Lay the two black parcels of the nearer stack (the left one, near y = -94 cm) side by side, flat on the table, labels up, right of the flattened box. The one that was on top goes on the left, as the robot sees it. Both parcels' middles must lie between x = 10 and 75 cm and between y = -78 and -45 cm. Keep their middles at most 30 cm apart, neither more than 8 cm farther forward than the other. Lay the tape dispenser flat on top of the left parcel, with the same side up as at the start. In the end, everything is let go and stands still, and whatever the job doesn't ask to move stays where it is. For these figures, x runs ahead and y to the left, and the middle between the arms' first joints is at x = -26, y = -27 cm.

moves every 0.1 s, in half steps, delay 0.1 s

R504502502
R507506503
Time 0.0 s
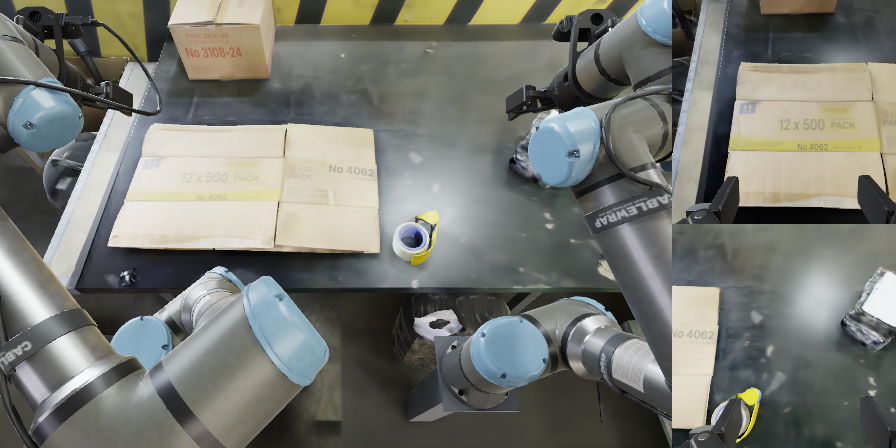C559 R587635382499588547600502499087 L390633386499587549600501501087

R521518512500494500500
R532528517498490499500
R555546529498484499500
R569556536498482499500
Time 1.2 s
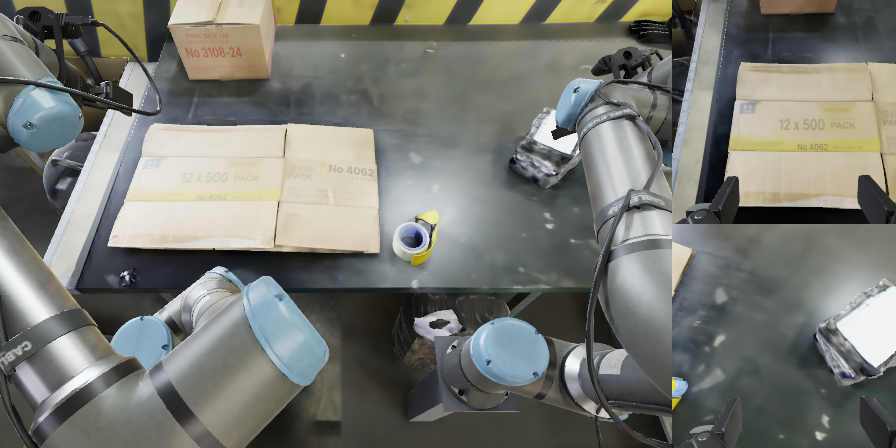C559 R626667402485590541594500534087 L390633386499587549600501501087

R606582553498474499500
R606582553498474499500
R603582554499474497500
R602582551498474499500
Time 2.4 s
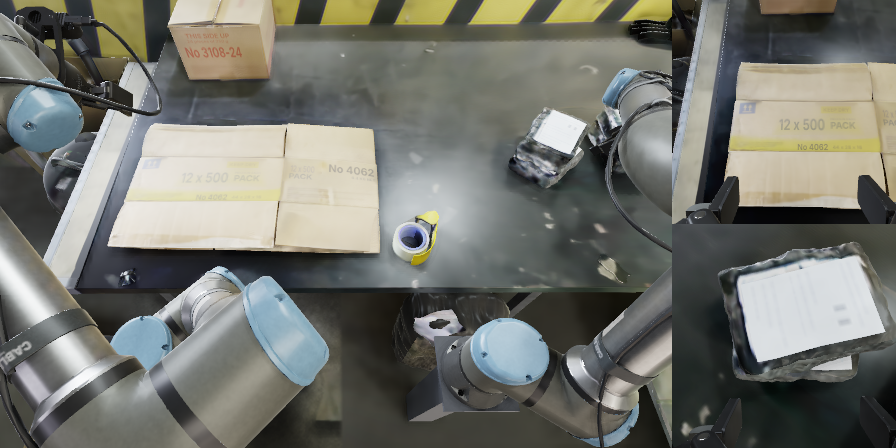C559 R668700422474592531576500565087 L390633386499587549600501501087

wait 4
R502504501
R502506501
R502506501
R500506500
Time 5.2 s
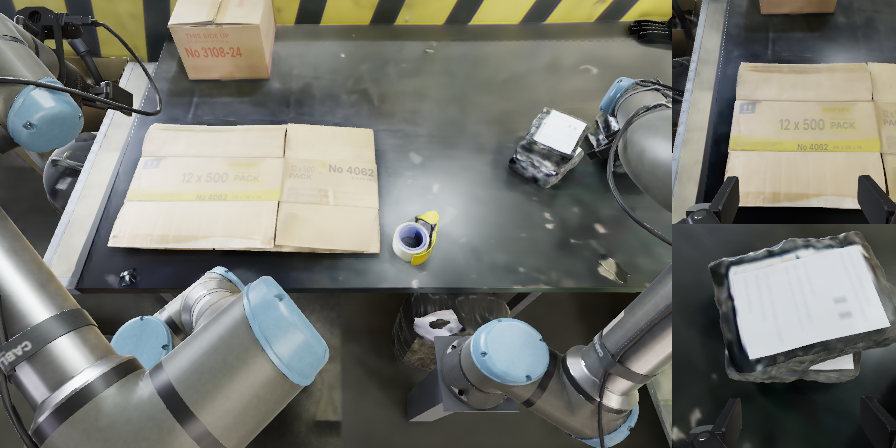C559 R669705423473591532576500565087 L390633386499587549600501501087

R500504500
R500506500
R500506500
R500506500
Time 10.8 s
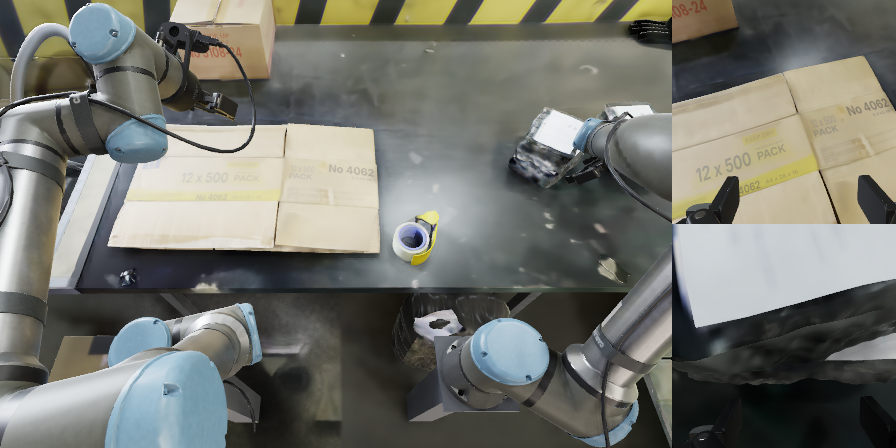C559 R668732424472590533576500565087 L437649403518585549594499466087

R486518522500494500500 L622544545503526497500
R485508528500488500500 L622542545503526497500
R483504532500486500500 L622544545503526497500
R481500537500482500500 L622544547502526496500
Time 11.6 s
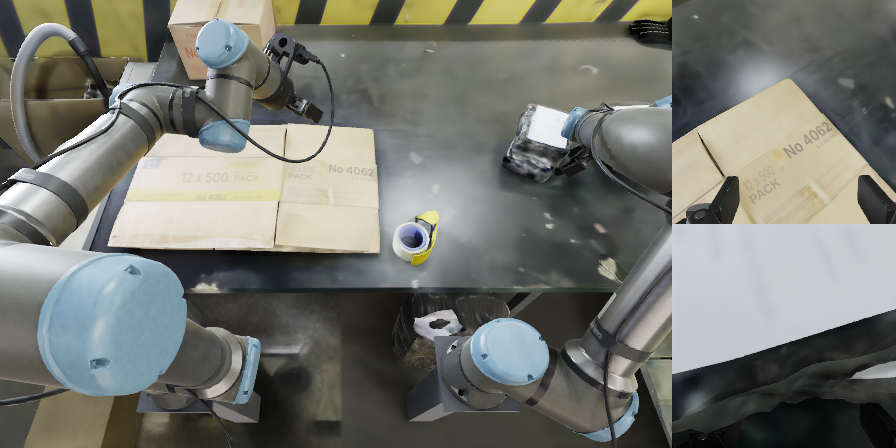C559 R662735435467590527563500577087 L482665420536583542578498437087

R467500544500476500500 L622544545502526496500
R463498542500474500500 L622544545503528497500
R461498542500474500500 L621544542503528497500
R460500539500476500500 L623544543503526497500
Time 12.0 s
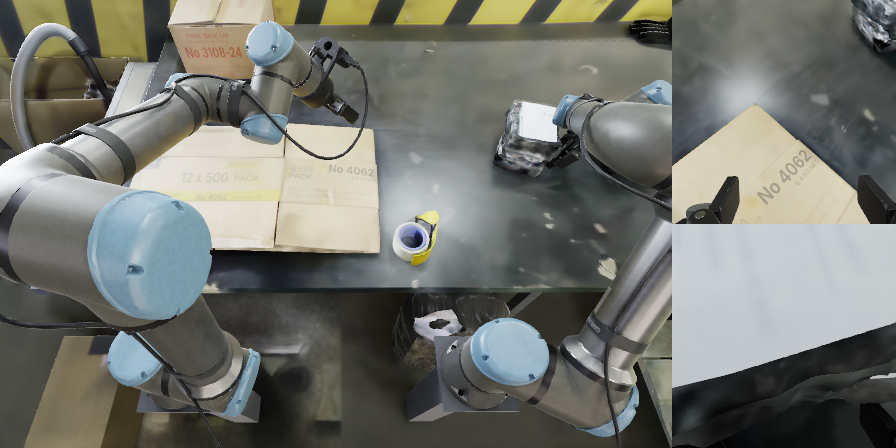C559 R656735443463590521550500587087 L504673428545582537566498425087

R460500539500476500500 L622544545501526498500
R458500538500476500500 L622544545501526498500
R457498537500476500500 L621544544501528498500
R455500532500476500500 L621546542503526497500
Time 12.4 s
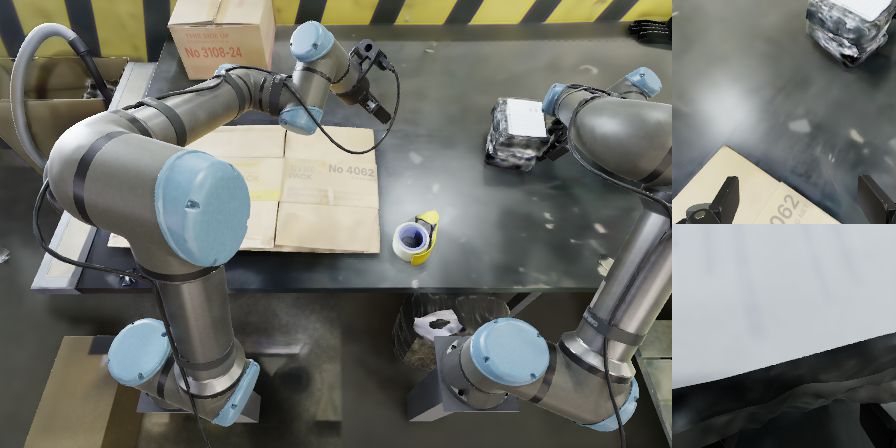C559 R649735450460590515536500593087 L526681436551581530553498415087

R455500532500476500500 L621546542503526497500
R454500529500474500500 L623546543503526497500
R452500529500474500500 L623546543501528498500
R451500526500474500500 L621548542501526498500
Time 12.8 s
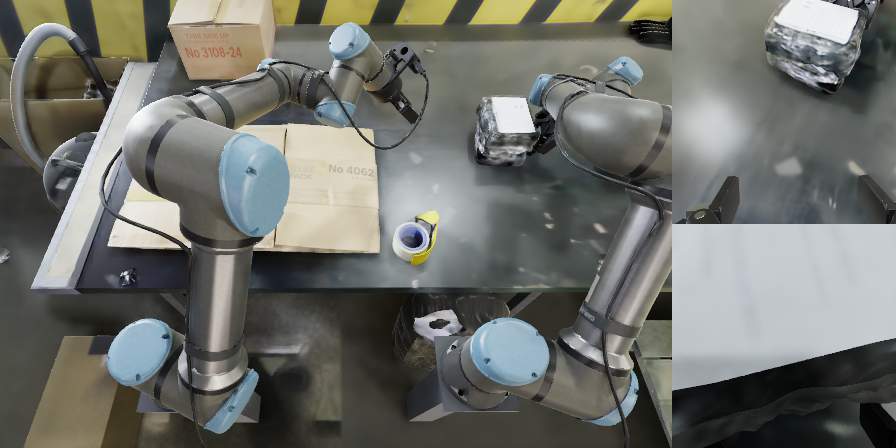C559 R641735455458590509521500598087 L549689444557579522538499407087

R451500526500474500500 L620548541501526498500
R458500520500478500500 L603542534501522498500
R464500516500480500500 L588534529501520498500
R477500512500488500500 L553524518501512498500
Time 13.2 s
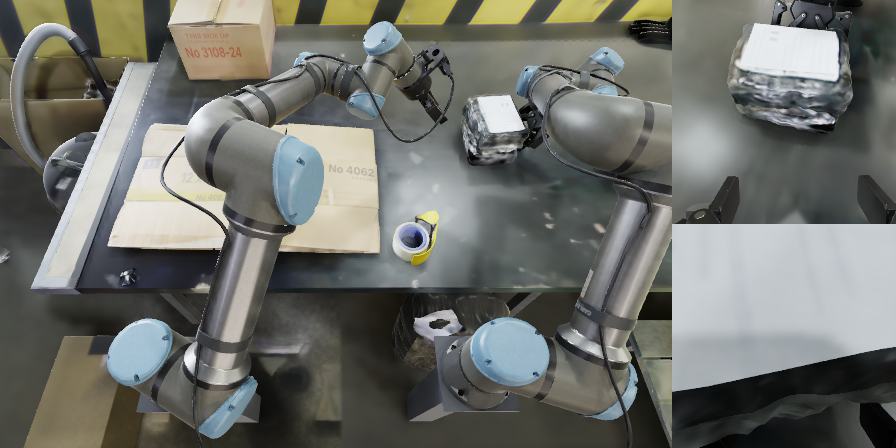C559 R633735459457590503506500600087 L569696452561578514523500403087

R485498509501492498500 L533516511501508498500
R494500504 L511508501
R495498502 L506504501
R497496501 L503504499
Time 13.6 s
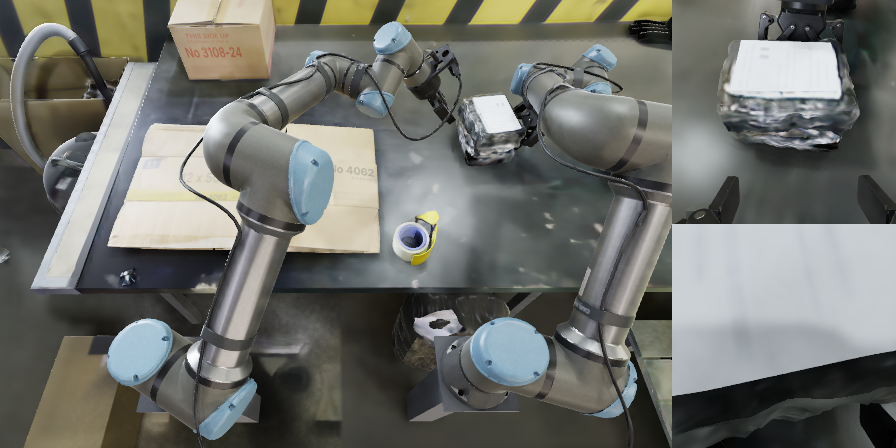C559 R630735460458591501502500600087 L575698454562577512518500402087

R497496501 L503504499
R497496501 L503504499
R497496501
hold
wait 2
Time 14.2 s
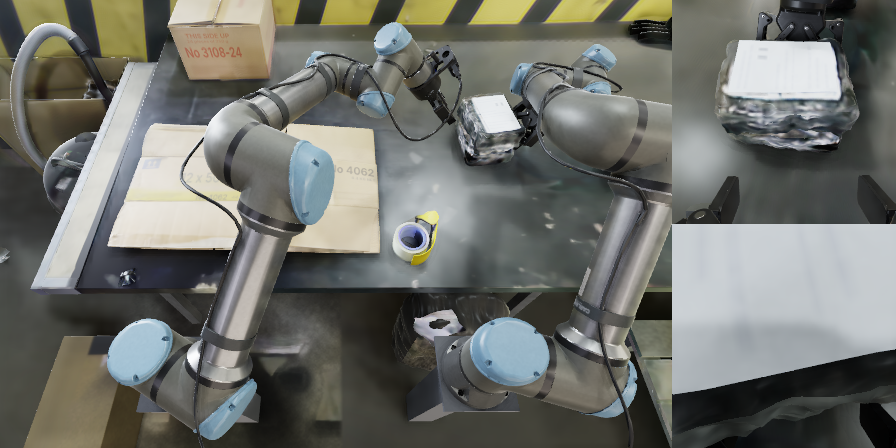C559 R630735460458591501501500600087 L575699454562578511518500402087

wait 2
R503500499 L502504501
R504498500 L504506502
R513494500 L515518505
R522488501 L524528509501500498500
R523482504499496497500 L534542511502500496500
R518478508500494496500 L535544514
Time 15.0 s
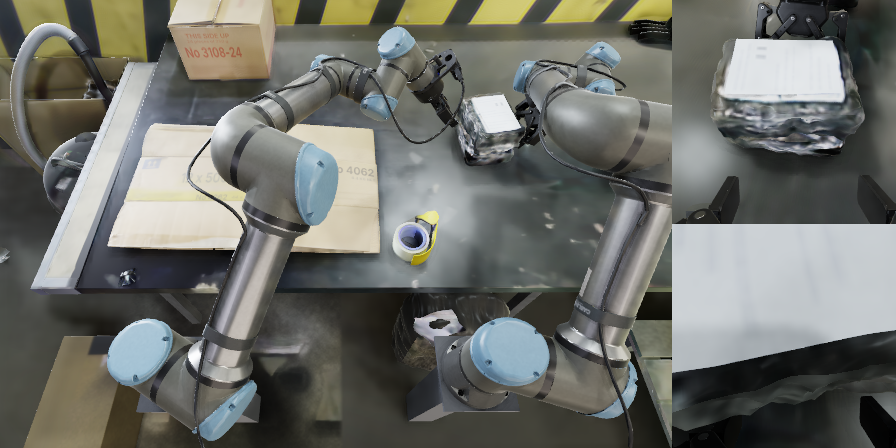C559 R632733460458591501501500600087 L578702455563577511518500402087

R511472514500488491500 L538546513502502496500
R507468519501486487500 L538546513502502496500
R504464520500482485500 L538548513501502494500
R504462520500484485500 L538546513
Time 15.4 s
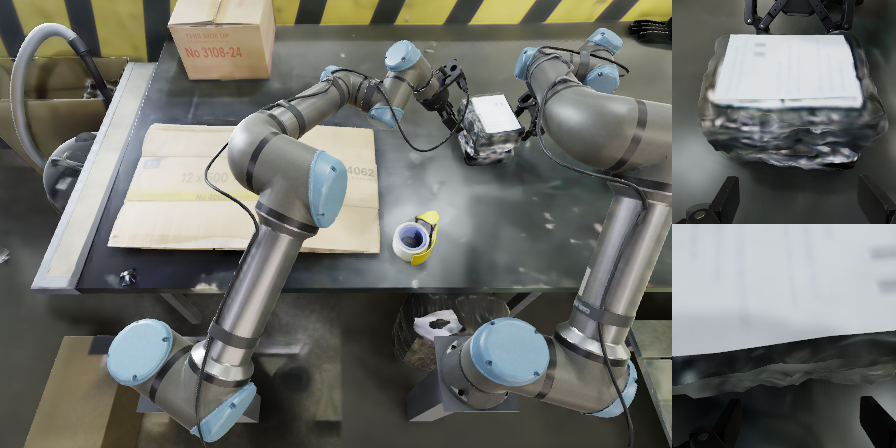C559 R634727463463593498494500600087 L585711457565575511517500401087

R501464518501486487500 L536542512500500496500
R497468516501488489500 L535538510
R491478509501492494500 L529526509
R487486505500494496500 L523518506
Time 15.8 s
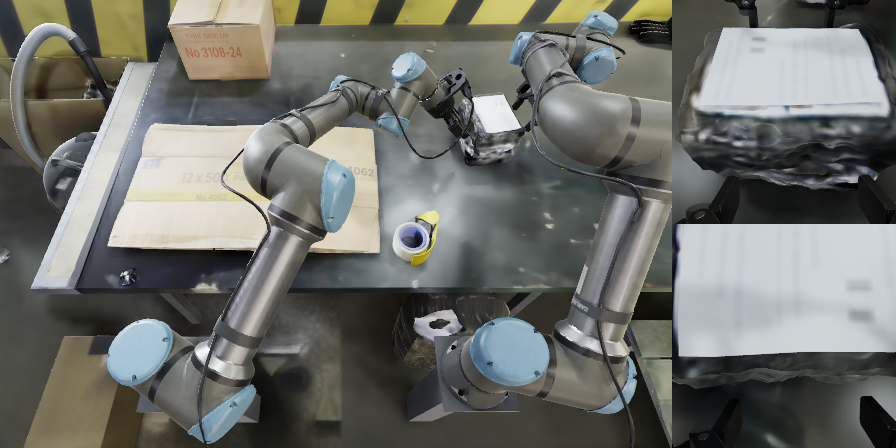C559 R634721466471596495485500599087 L592718459566574511517500401087

R485496500 L518510504
R485500500 L516510503
R489500499 L510506502
R494500499 L505504502
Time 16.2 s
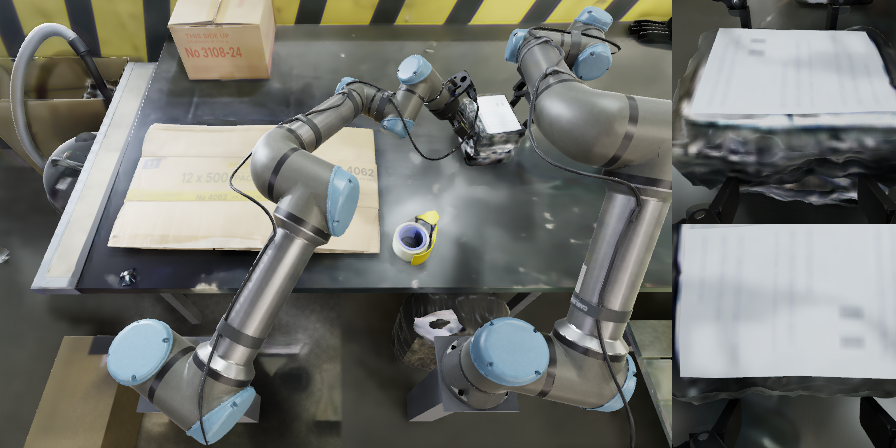C559 R631720466473596495483501599087 L595720460567574511517500401088

R494500499
hold
hold
hold
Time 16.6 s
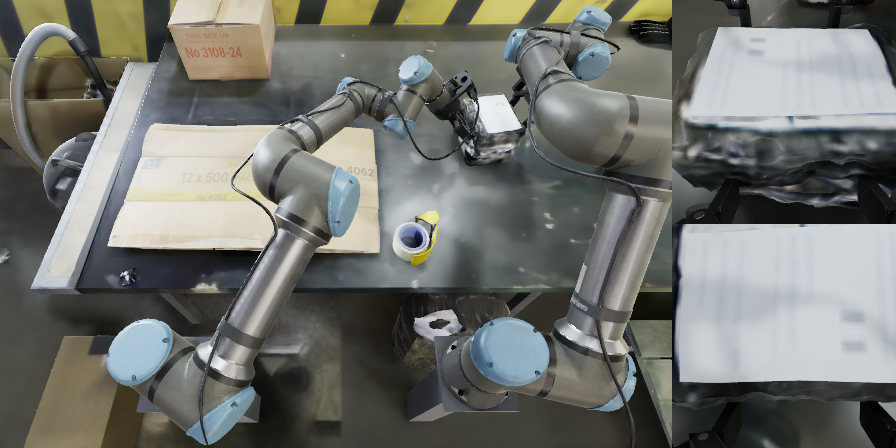C559 R631720466473596495484501599087 L596721460566574511517500401088

hold
L503500499
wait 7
R492494498 L504492500
R492488498 L504484500
R492474498 L504468500
R492464498 L503454499
R493472501 L504454500
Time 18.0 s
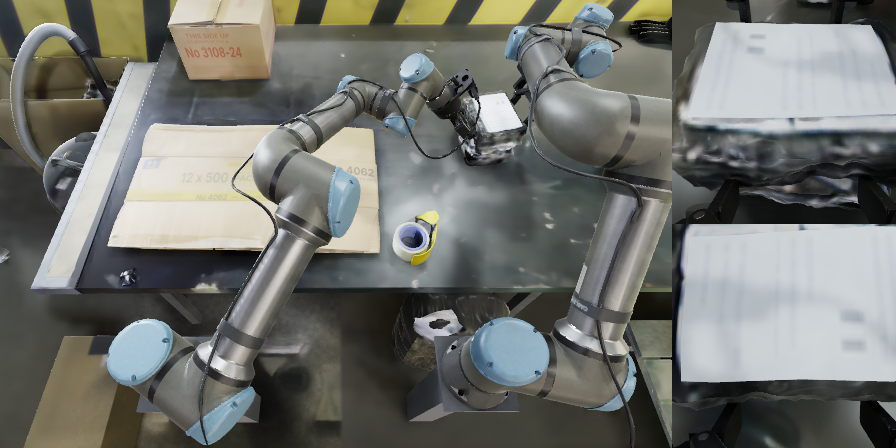C559 R631717466473596495484501599088 L596719460566574511517499401088

R493488501 L504470500
R493502501 L504484500
R492502498 L504488500
R494502499 L504488500
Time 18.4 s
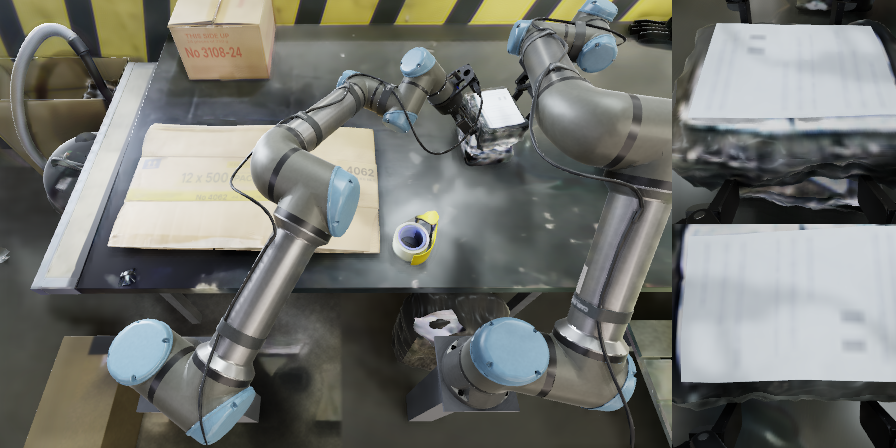C559 R631714466473596495484500599088 L596716460566574511517499401088

R494502499 L504488500
R494502499 L504488500
R492504498 L504488500
R492504498 L504488500
R492504498 L504490500
R492502498 L503490499
R492502498 L503490499
R489502499 L501490498
R488502501 L500486500503502497500
R478502501 L488486501
R470502499499502502500 L479486502
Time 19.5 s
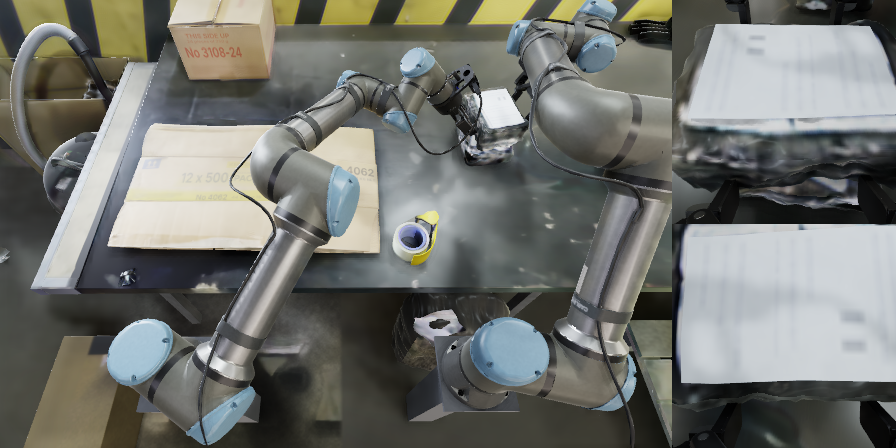C559 R630714466473596495484501599088 L595716460566574511517499401088

R451500497500504500500 L462484502501504498500
R440500497500506500500 L450484504501506498500
R423498496500506500500 L434482505501508498500
R417500495499506502500 L425484505503508499500
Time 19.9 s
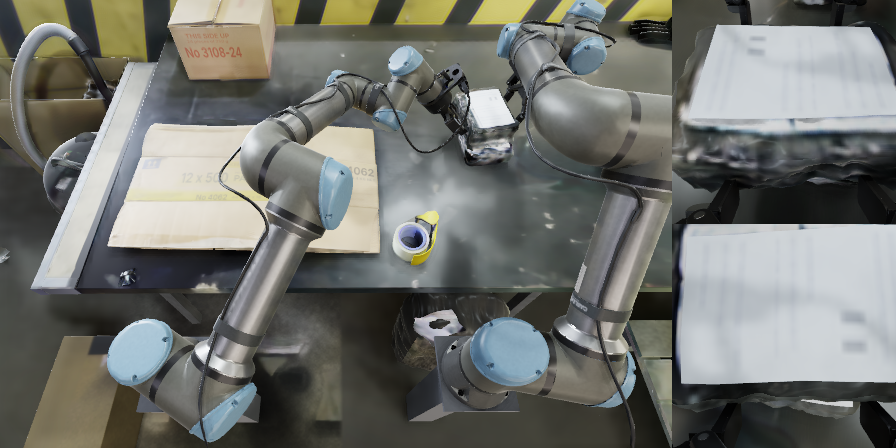C559 R623714465474596496487501599088 L587716460567574509514499401088

R408498495501506503500 L418484506503508497500
R405500496501506503500 L416484506503508497500
R403500495499508502500 L413486507503508499500
R401500494499508502500 L413486507503508499500
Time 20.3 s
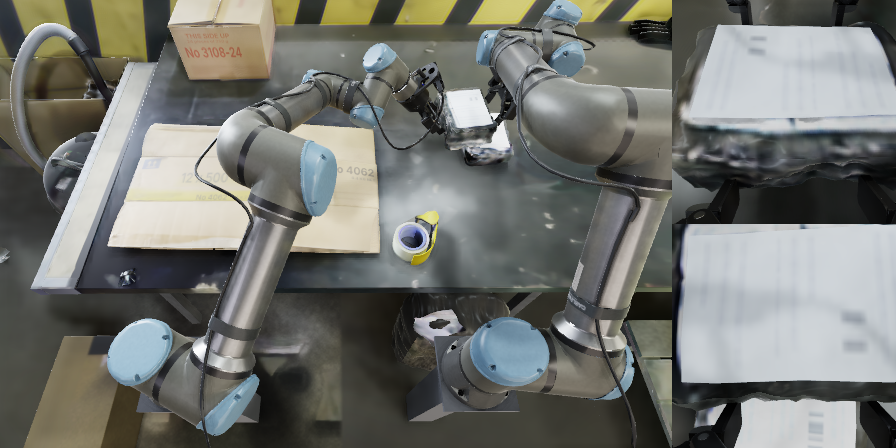C559 R607714464473596498491500600088 L572715461567574506509500400088

R404504493499506502500 L416492506501508498500
R406506494499506502500 L419496505501508498500
R411514497 L423502504501506498500
R414520496499504502500 L428506504503506499500
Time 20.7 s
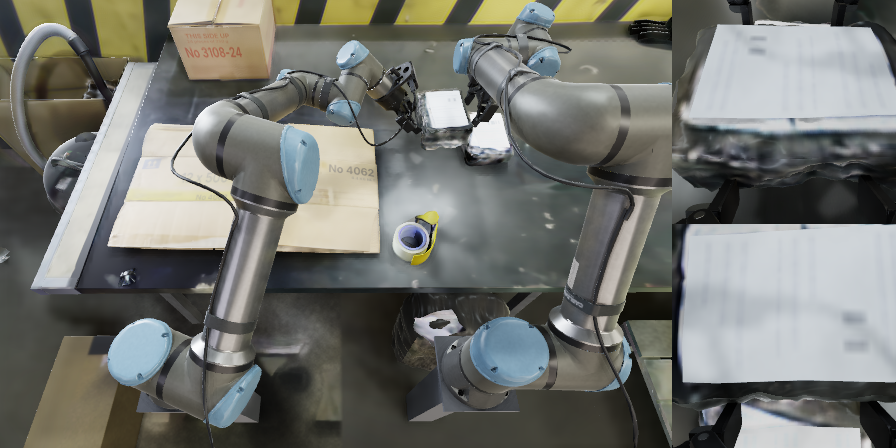C559 R592715463473596499496500600088 L556716462567574503505499400088

R427524497 L439512503
R435524497 L448514503
R450522499 L462510500
R459522499 L471506500
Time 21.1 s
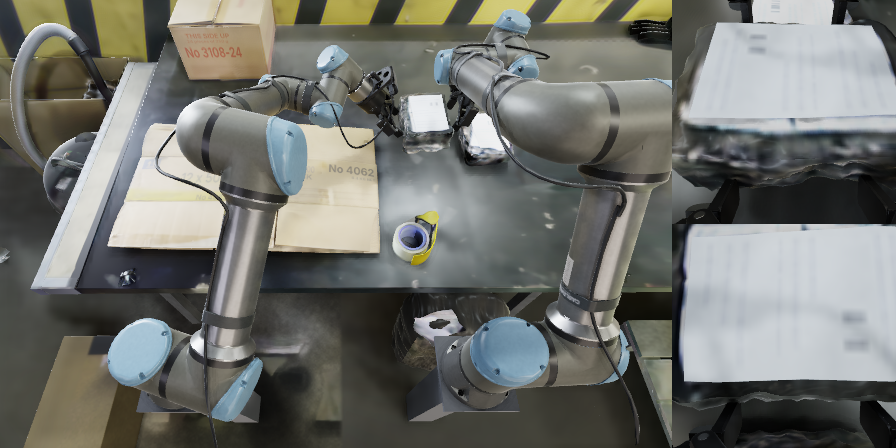C559 R580718463473596499498500600088 L544721463567574502503500400088

R472516498 L487498500
R480512500 L493494501
R487508499 L502490501
R489506499 L502490501
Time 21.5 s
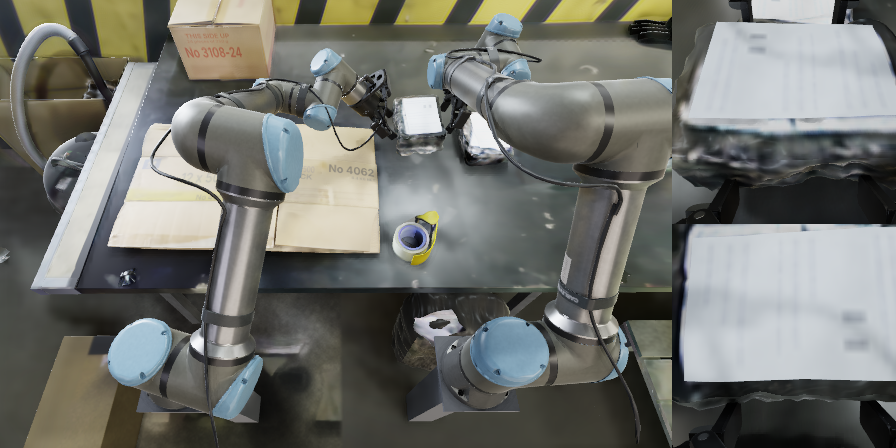C559 R577720463473596499498500600088 L541722463567574502503500400088

R492506498 L504488500
R492504498 L504488500
R492504498 L504488500
R492504498 L504488500
R492504498 L504488500
R492504498 L504488500
R492508498 L504492500
R492512498 L504496500
R492528498 L504510500
R492542498 L504524500
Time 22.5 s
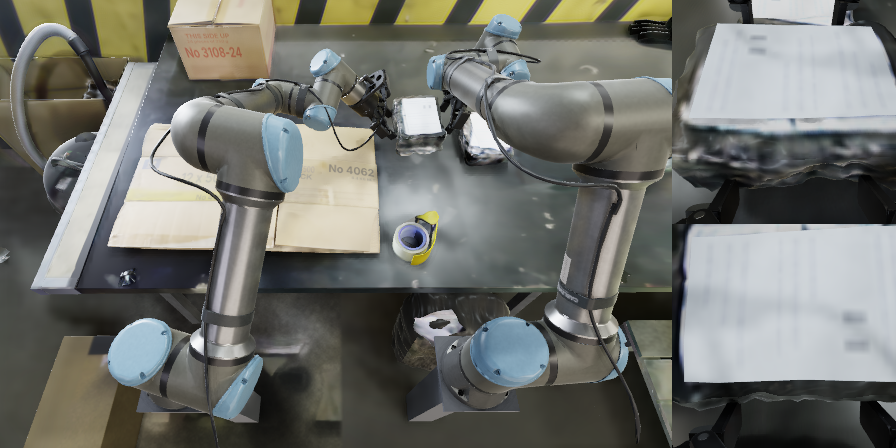C559 R577721463473596499498500600088 L541723463567574502503500400088

R492554498 L504536500
R492556498 L504538500
R490550498 L504534500
R490542498 L505530498
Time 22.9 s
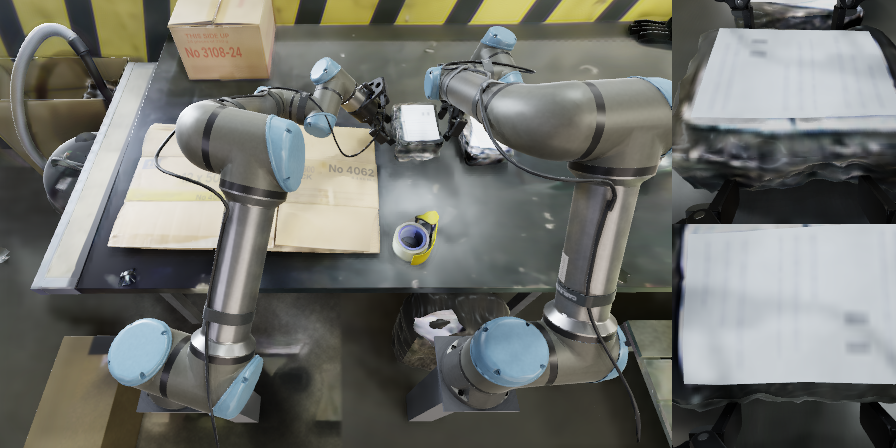C559 R577729463473596499498500600088 L541729463567574502503500400088

R490532498 L507520499
R490528498 L507516499
R490518498 L507508499
R490514498 L507502499
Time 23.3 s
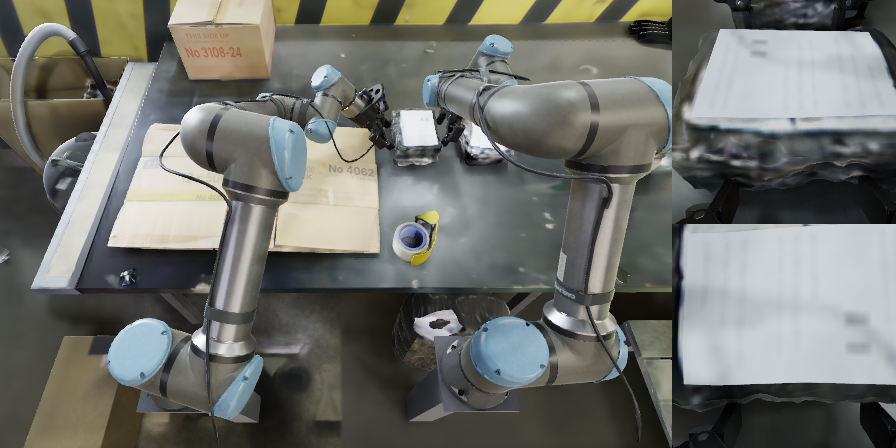C559 R577734463473596499498500600088 L541734463567574502503500400088

R490508498 L505498498
R490508498 L505498498
R490506498 L505496498
R490506498 L505496498
R490506498 L505496498
R490506498 L505498498
R490506498 L505496498
R490506498 L505496498
R492506498 L505496498
R493506497 L503496499
R496504498 L498496499
R501502498 L492494498
R505496498 L481488498
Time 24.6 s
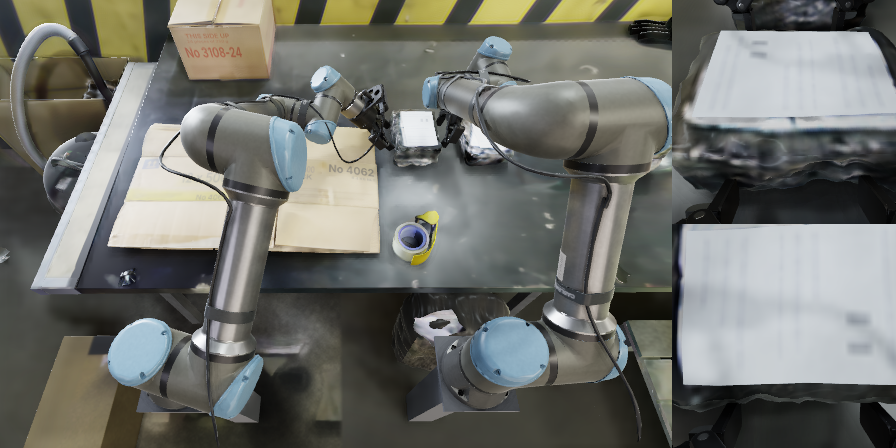C559 R577735463473596499498500600088 L541735463567574502503500400088

R511492501 L474482499
R514472502 L462462502
R514452502 L455448502
R511428501 L445424501
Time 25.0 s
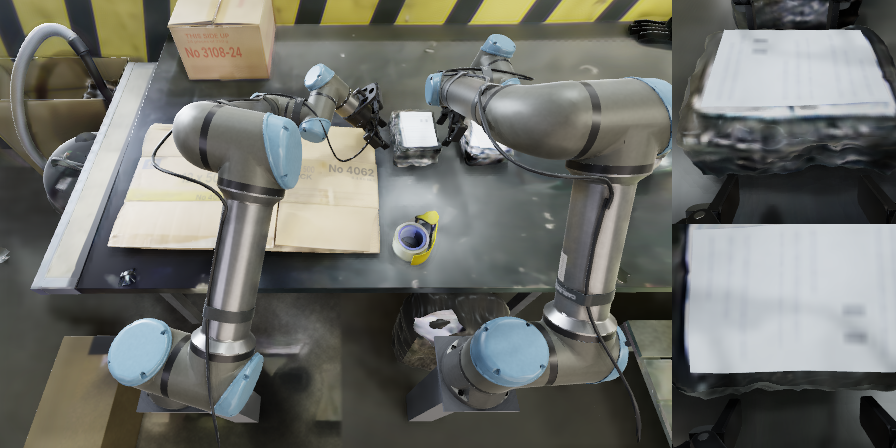C559 R578732463472596498497501600087 L536731463568574502502500400088

R507418499 L439414499
R498422481501506498500 L429404496
R492434465499510497500 L426404495502500496500
R476460432498518495494 L416402490
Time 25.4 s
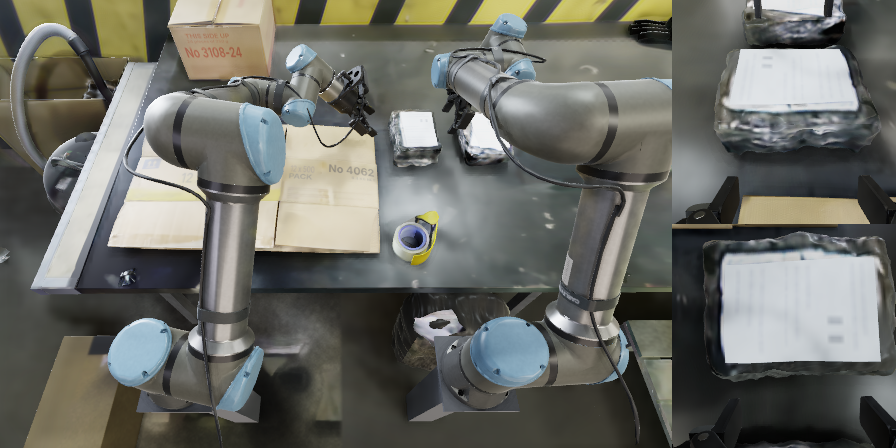C559 R579718461473596499499501600087 L525716462568574502502500400088

R466476412497522492494 L412400486501500494500
R457492392498526490489 L406398484501500494500
R456494390496526489495 L406398484502502492500
R453498386495528491491 L406400484503502493500
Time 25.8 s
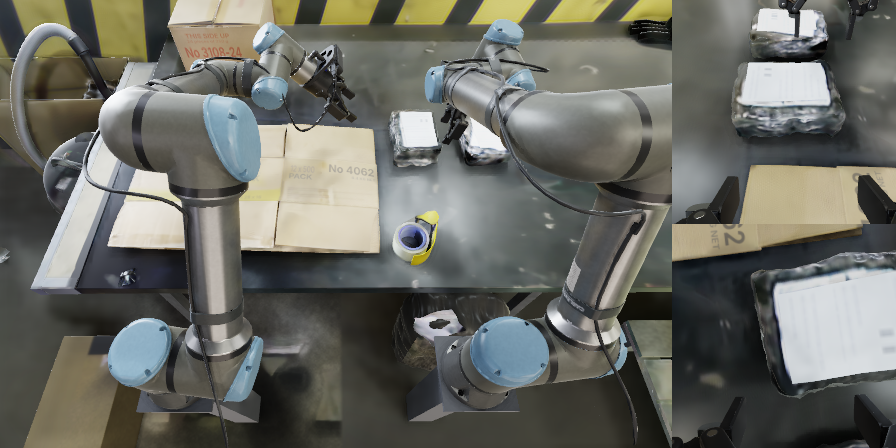C559 R572714444478597501513502599079 L509699459571571501502500400088

R453496386495528491495 L407400482502502495500
R453498386498528490491 L420414483502500495500
R453498386498528490495 L430426485
R453498386498528490491 L455452493
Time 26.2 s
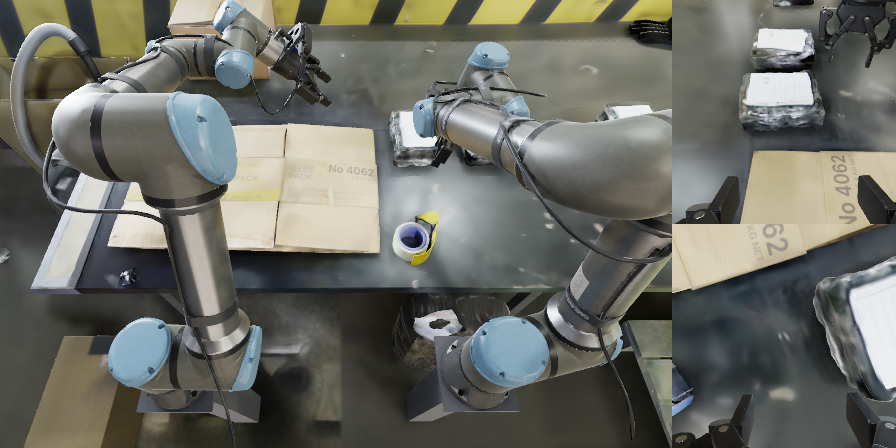C559 R564714423484599502531504595070 L493682456573568501501501400088

R454496384496528489495 L471470496
R454496384496528489490 L491486500
R454498384496528489495 L494492499
R454500384497528492490 L498494499
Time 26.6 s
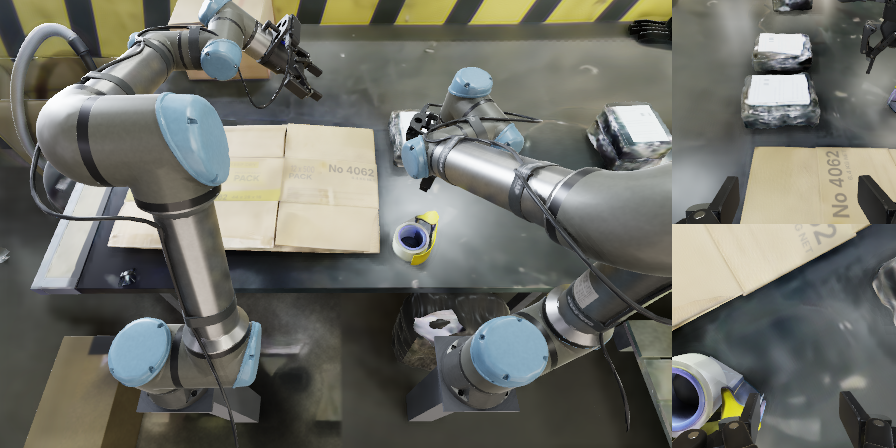C559 R555713401491600502548503588060 L488678456573568502501501400088

R453498386498528490495 L498496499
R454500389497526492492 L498496499
R456504394495526491500
R463518408496518494495
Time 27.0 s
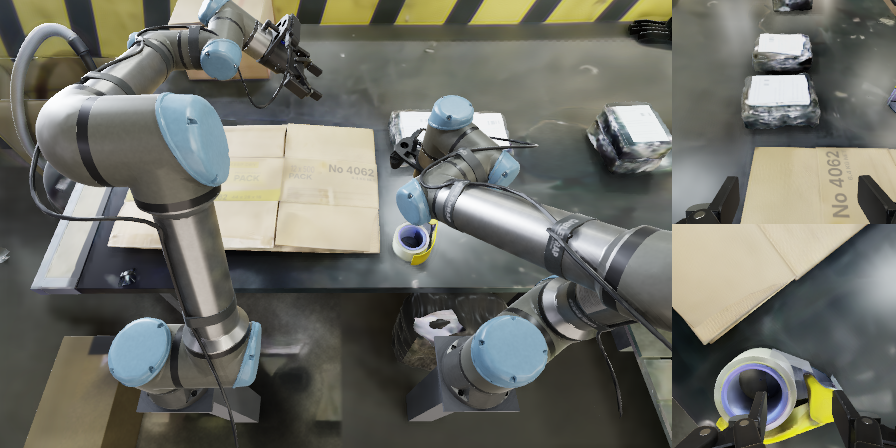C559 R546713380497600501562501578051 L488678455573568502501501400088

R470526420498514495500
R479532444499506497500
R483532459
R490524478
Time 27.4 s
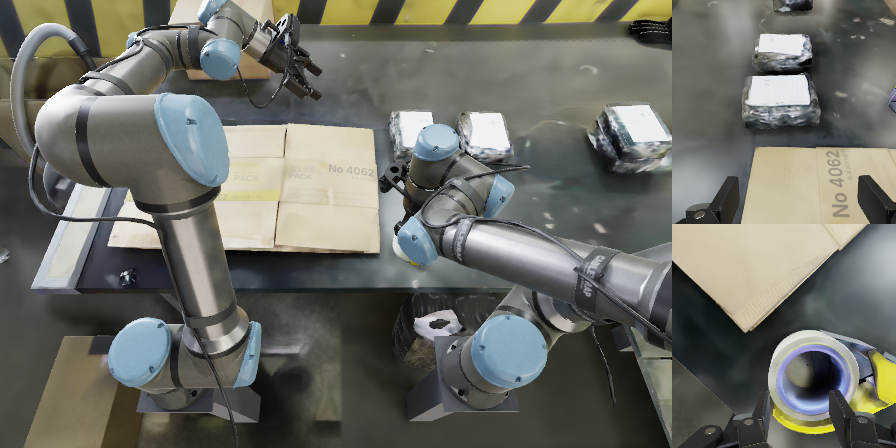C559 R541717367500600499569501573048 L488677455573568502501501400088

R495516487
R497504497
hold
hold
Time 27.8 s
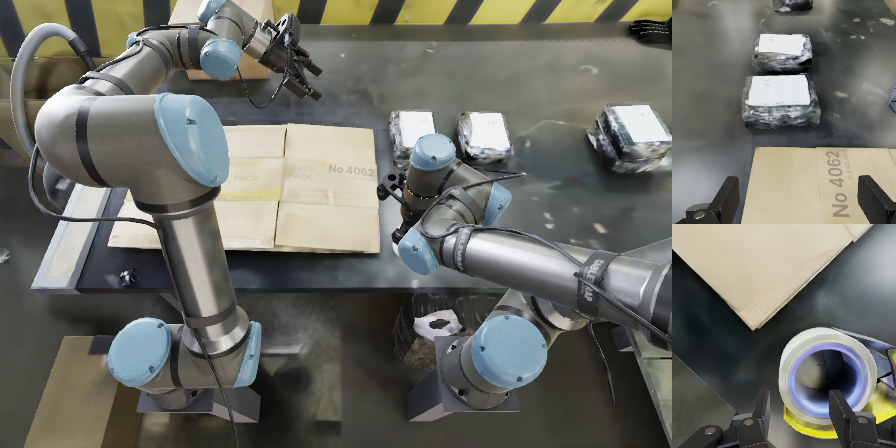C559 R540720364500600499569501573048 L488677455573568502501502400088

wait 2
R500504500
R500504500
R498506499
R498506499
R498506499
